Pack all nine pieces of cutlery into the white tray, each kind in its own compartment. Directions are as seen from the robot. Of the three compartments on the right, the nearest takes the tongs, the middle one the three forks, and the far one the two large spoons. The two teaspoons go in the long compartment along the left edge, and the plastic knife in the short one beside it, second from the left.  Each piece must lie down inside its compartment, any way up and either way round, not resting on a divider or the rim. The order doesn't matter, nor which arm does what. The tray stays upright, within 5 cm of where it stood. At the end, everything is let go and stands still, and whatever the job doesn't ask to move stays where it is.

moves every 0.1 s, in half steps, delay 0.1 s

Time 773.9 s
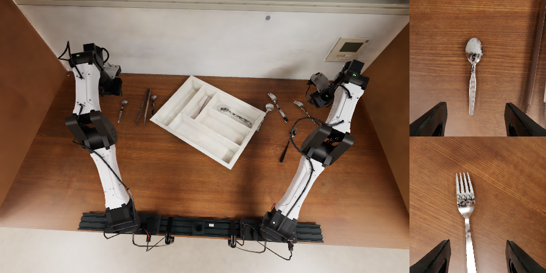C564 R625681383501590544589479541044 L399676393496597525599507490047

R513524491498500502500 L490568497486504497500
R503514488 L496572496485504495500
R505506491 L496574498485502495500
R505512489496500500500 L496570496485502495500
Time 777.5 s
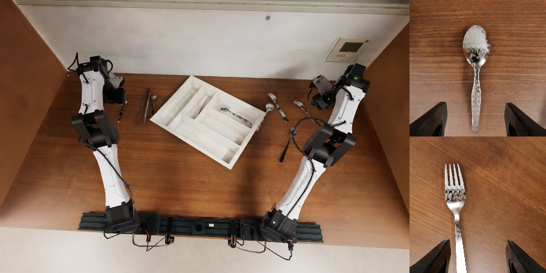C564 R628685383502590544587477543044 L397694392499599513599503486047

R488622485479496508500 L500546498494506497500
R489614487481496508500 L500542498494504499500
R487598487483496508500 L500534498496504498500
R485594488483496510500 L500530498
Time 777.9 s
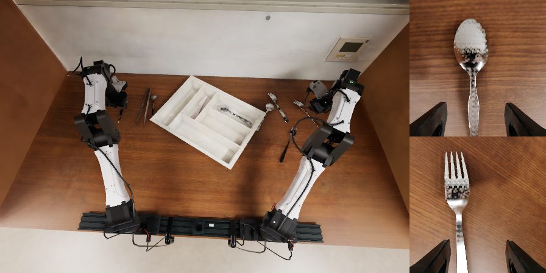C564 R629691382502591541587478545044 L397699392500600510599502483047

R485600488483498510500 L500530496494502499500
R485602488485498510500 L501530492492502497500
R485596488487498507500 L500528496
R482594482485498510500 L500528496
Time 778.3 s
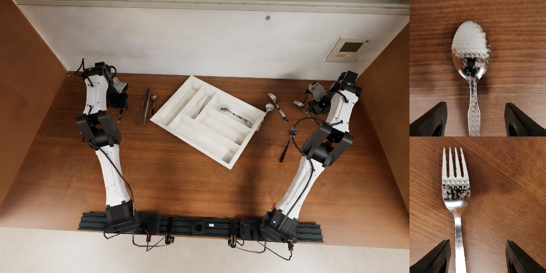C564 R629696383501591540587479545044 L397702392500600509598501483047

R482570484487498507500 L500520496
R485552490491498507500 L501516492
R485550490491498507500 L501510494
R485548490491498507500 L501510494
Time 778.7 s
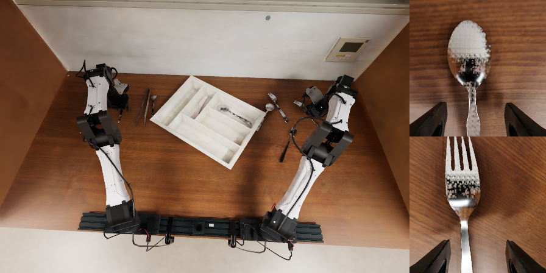C564 R629700382500592539587481546044 L397704392500600508598501482047

R485548490491498507500 L500506496
R485548490491498507500 L500506496
R485548490491498507500 L500506496
R489544491490498505500 L500506496
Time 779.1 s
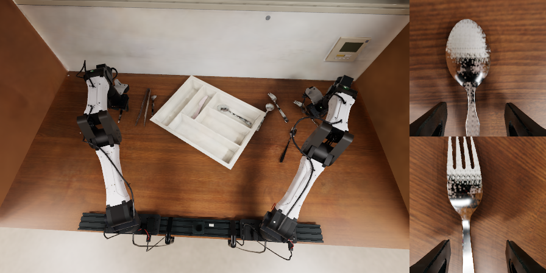C564 R628701381500593538587481546044 L397704392501600508598501482047

R491538493492498505500 L500506496
R495528494494500503500 L500506496
R498518496 L498504496
R498518496 L498504496
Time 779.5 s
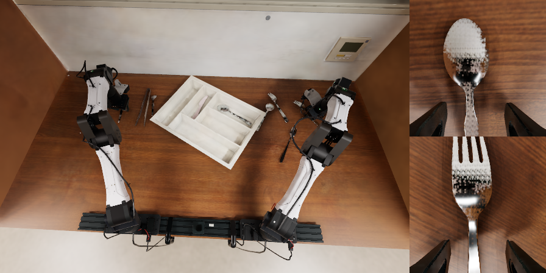C564 R628704381499593536587483546044 L398705392501600508598500482047

R498518496 L498504496
R498518496
R498518496
R498518496496500502460 L500502498500498500460
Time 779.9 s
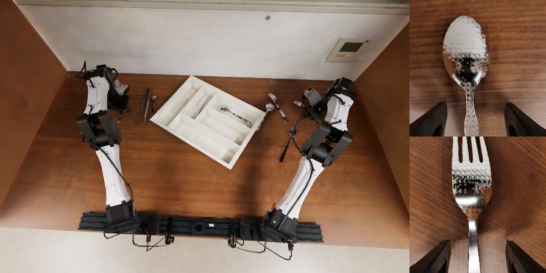C564 R628704381499593536587483546044 L397705392501600507598500482047

R498518496496500502460 L500502498500498500460
R500516496498500502481 L502502496498500500476
R500514498498500500492 L508502495498500498490
R498514496498500502492 L508502497498500498490
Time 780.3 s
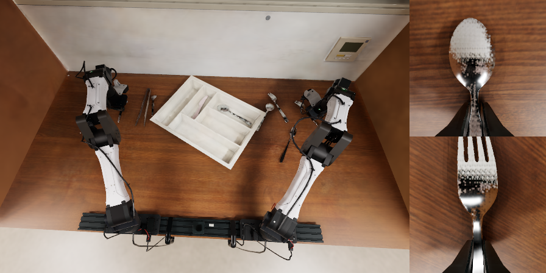C564 R628704381498593536587484547009 L396705392501600508598501482010

R500514496498500502492 L506502495498500498490
R502482502500500500492 L504472504504500500490
R503450508504502498492 L503442510510500503490
R505408510511502493492 L503404512517500504490
R509370511519502488492 L501366512523500506490
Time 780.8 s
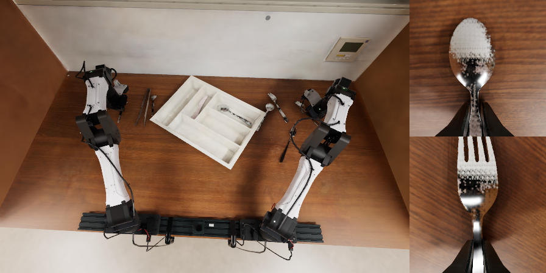C564 R627704380497594534587486547009 L397705392501600507598500482010

R497354510519500490492 L504356516527502507490
R497356510519500490492 L504378520527502507490
R492342519525496487492 L510400515521506506490
R494352523525496485492 L507436511512504503490
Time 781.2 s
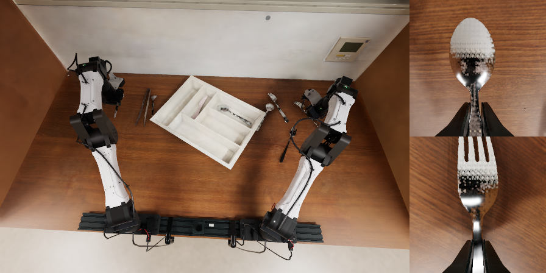C564 R626701378496595532587488547009 L397692392499599514598503482010

R471358515521494490492 L517442508510506503490
R449372509516492494492 L526438515512508503490
R430386503514490495492 L541444512510512503490
R424396504514488495492 L550442515512514503490
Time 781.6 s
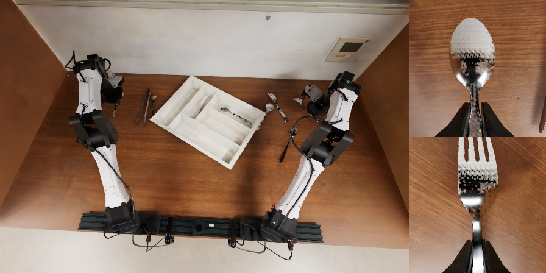C564 R622694378495594533586487549009 L398689390500599512598502481010

R422404500514488497492 L555446510510514501490
R428408499514490497492 L553442509510512501490
R429412497514492497492 L551438507510512503490
R428414499516492498492 L553440503510512503490
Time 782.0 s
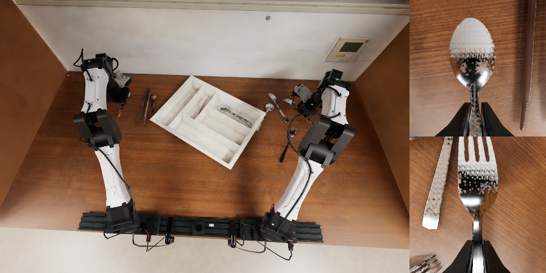C564 R609692376492595530582490556009 L406689390502599510597501475010

R426412500516492498492 L554442500510512503490
R426414500514494499492 L553444503510510503490
R424414500514494501492 L551444505512510503490
R426416500516494500492 L549446505512510503490
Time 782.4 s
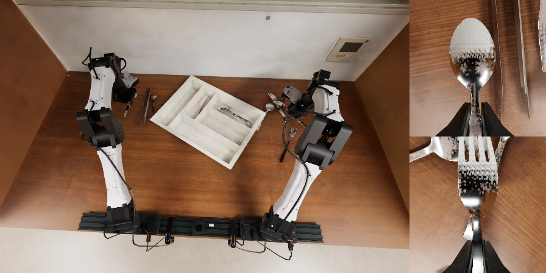C564 R597691374488595527579492561009 L414688388503600507595499469010

R425420498516494500492 L549448505512510503490
R425420498516494500492 L551446507514510503490
R423420498514494501492 L551446507514508503490
R424422500514494501492 L551446505512508503490
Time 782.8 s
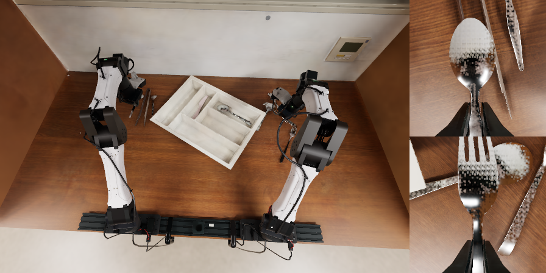C564 R585691372486596525576494565009 L421688387504600506593499464010

R425424498514494501492 L551448507512508503490
R425426498514494503492 L551450505512508501490
R427426497514494503492 L551450503512508501490
R427426497514494503492 L551448503512506501490
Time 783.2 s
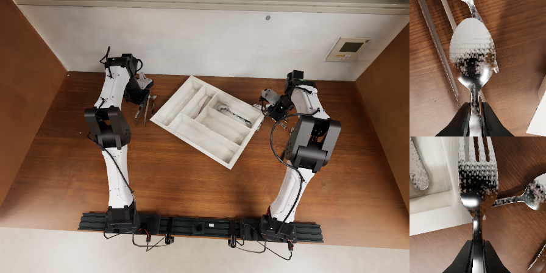C564 R573690370483596522572497569009 L429688386504600504591498459010

R425428496514494503492 L551446505514506501490
R423430496514494503492 L553448505512506501490
R423430496514496503492 L553450503512506501490
R423430496515496505492 L551450503512506501490
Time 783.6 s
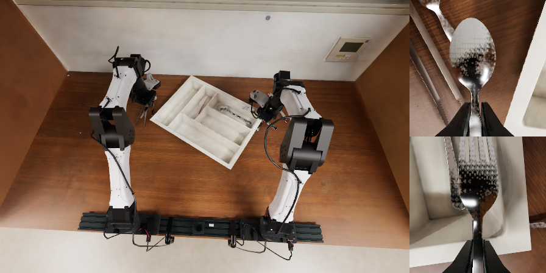C564 R561690368481596519568499573009 L436688385505600503589497454010

R425430496515496505492 L550450501512506501490
R425432498515496505492 L550450501512506501491
R425432496513496505492 L550450501510508501491
R425432496513496505492 L550450499510508501491
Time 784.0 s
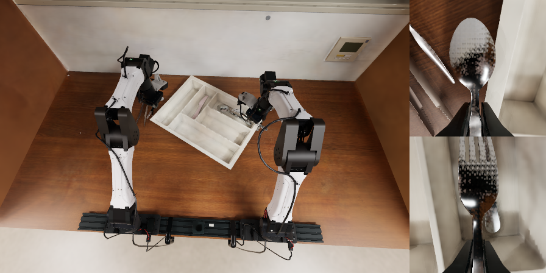C564 R549689366479596516565501576009 L444688383505600502587497450010

R425432494513496505492 L551450505512506501491
R425434492511496505492 L551452509514506501491
R425434490511496507492 L551454509514506501491
R427436491511496507492 L551458509512506501491
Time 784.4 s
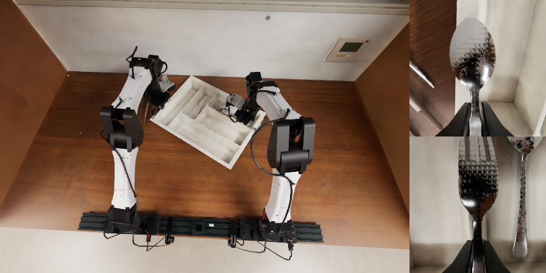C564 R537689364477596513561503580009 L451687382505600501584496445010

R449434497513498507492 L537458510512504501491
R454438499513498507492 L531466513512502499491
R458442500513500507492 L527478511510502501491
R456446499511498507492 L529482509508502501491
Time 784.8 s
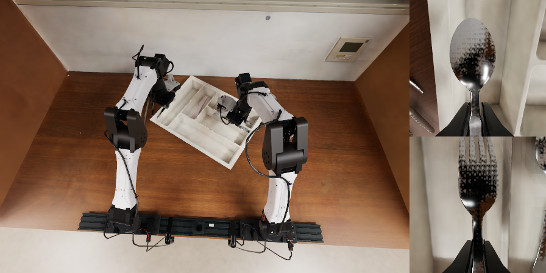C564 R529689362476596511558505581009 L456685381505600502582497443010

R462446500513498507492 L529484507508502501491
R474454505513500507492 L521492510508502501491
R485460508513502507492 L511498511508500501491
R490468505511502505492 L507504509506498501491
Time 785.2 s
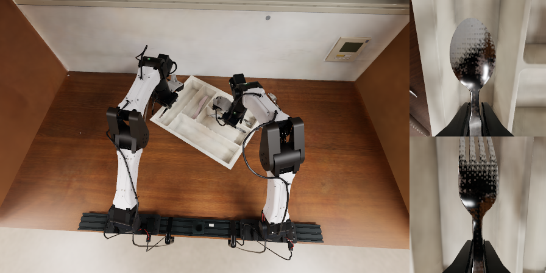C564 R525690361476596511556505583009 L459685381506600502581497441010

R490470503511502505492 L507502505
R490472505511502505492 L507498507508498501491
R490474503511502505492 L507500509508498501491
R490472503509502505492 L505490508508498501491
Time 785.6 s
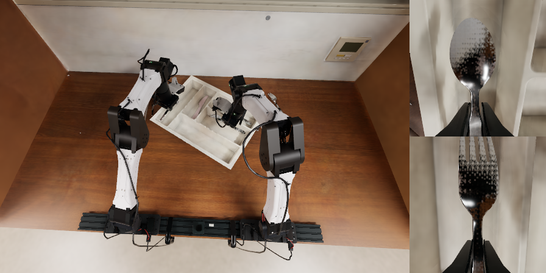C564 R525692361476596512557504582009 L459690380505600501581496441010

R490468503509502505492 L507476511510498501491
R490462505511502505492 L507472511510498501491
R490462505511502505492 L507472511510498501491
R490462505509502505492 L507470511510498501491
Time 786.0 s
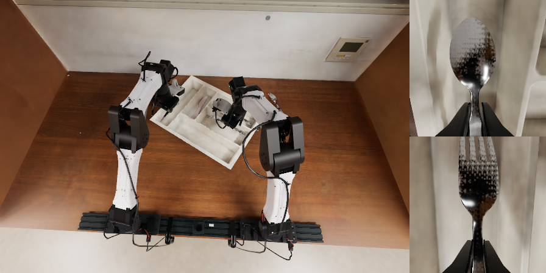C564 R525693361476596512557504582009 L459692380505600500581496441010

R491458507511502505492 L507470511510498501491
R491458507511500505492 L505472512510500501491
R491460507511500505492 L505472512510500499491
R494468505508500503492 L503472510510500499491
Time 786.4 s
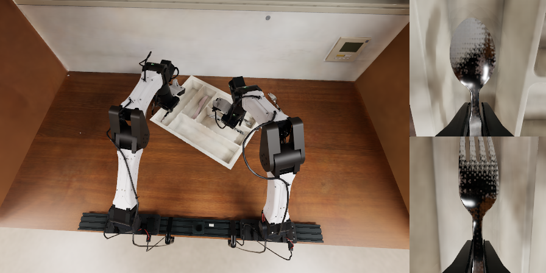C564 R524691361475596513557504582009 L460692380505600501581497441010

R496484502 L501476508508500499491
L500486504
R500504500
R500504500 L500506500
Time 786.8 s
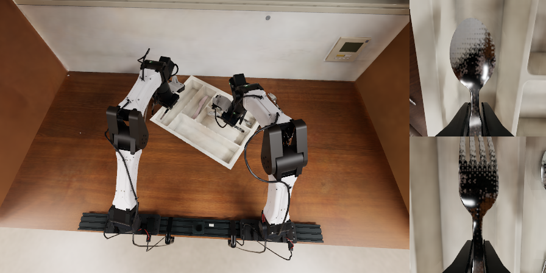C564 R523688362474595517557502582009 L460688382505600505581499442010

R500504500 L500506500
R502504500 L500506500
L500506500
L500504500
L500504500
L500504500
L500504500
L500504500
L500504500
L500504500
L500504500
L500504500
L500504500
L500504498
L500506498
L500506498
R498532498 L504536498
R496562498 L508566497
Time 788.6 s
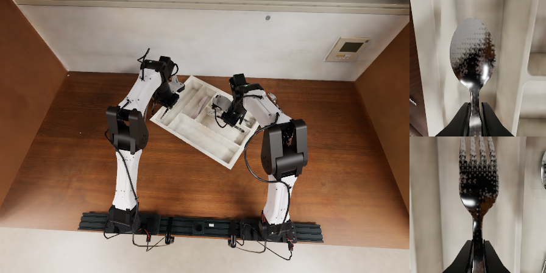C564 R523688362473595517557501582009 L460688382505600507581500442010

R497562490 L507566487494500501491
R499568486492500499492 L502562480490500501491
R497568490494500499492 L501562488494500501491
R497564492494500499492 L498564484492498501491
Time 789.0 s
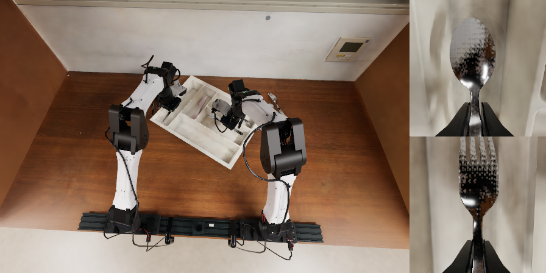C564 R523696363473594519557500582009 L461696384506599508581500441010

R499558488492500499492 L498562480490498501491
R497538490494500499514 L498548482492498501514
R497524492496500498514 L496538482492498501514
R497516494496500500511 L496532482490498501511
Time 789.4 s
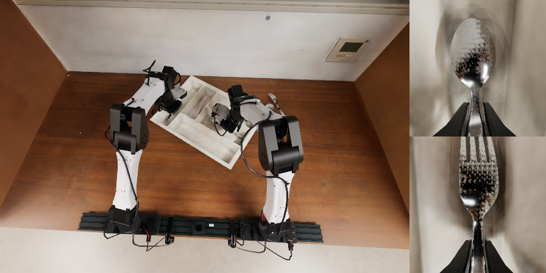C564 R523702362473595518557501582016 L461701383506599509581500441017

R497516492 L498526484492498501500
R497516492 L499526486492498501500
R497516492 L498526484492498501500
R496488496 L499496490492500501500
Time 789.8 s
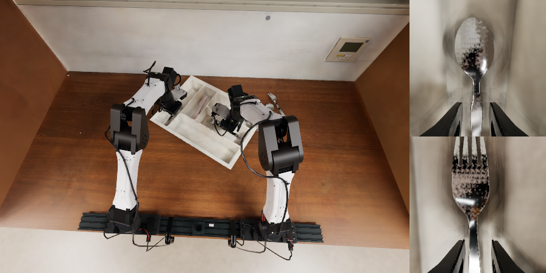C564 R523702362473595518557501582021 L461702383506600508581500441022

R494458503 L502462500
R495420511 L503420510
R491386529510500503500 L506390523510500497500
R505384528512514501519 L504402522514492497513
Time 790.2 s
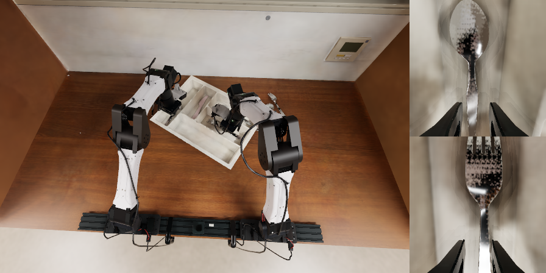C564 R523699359475596510557506582021 L460697381504600501581498441022

R516386522512526499519 L502430518514484495513
R540398516512538495509 L493448509512478495506
R560408516511544493500 L485442508514474495500
R573424511509546493500 L472436505514472495500
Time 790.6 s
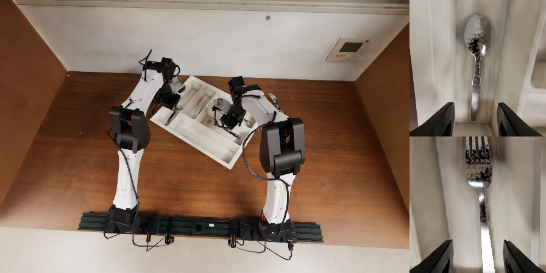C564 R525690359477597510565507576040 L461690382505600504585498447035

R589438509509550491500 L465430508517472492500
R597448502507550491500 L455430511519472494500
R596460492503550492500 L447436510519470494500
R593466486499550492500 L449444509517470494500
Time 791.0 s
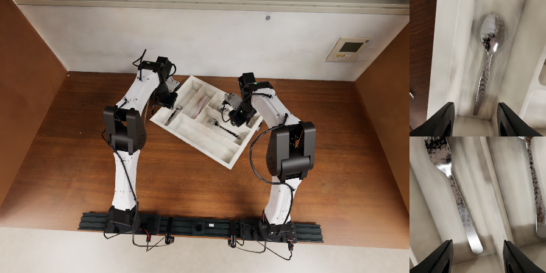C564 R535685359483597515580505559040 L457687383506599509591499458035

R593470484497550492500 L448450507517470494500
R593468484499548492500 L450452507518472496500
R593468484499548492500 L448452505518472496500
R593466484499548492500 L448450505518472498500
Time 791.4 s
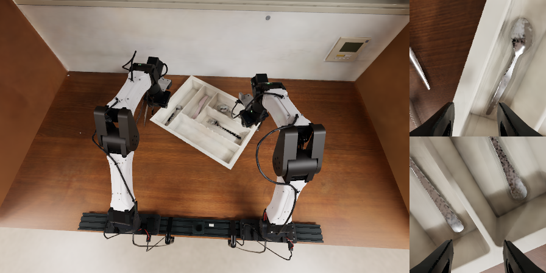C564 R547685356489599513592505539040 L451687384506599514596498471035

R593466484499548492500 L446452506518470498500
R593466484499548492500 L444454506518470500500
R593466484499548492500 L444456506518470500500
R593464486501548492500 L446460508518470500500
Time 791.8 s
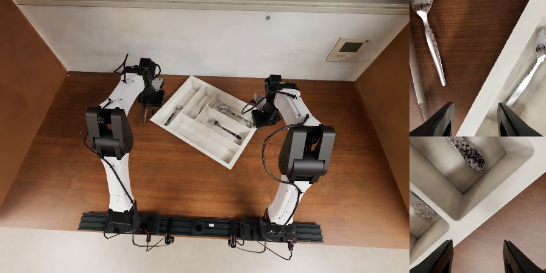C564 R559685353493599509598505517040 L445687384505598520599498483035

R592464491501548492500 L446462508518470502500
R592464493501548492500 L459482510516478502500
R592462497501548494500 L469498513512486503500
R594466498501548494500 L479492508508492503500
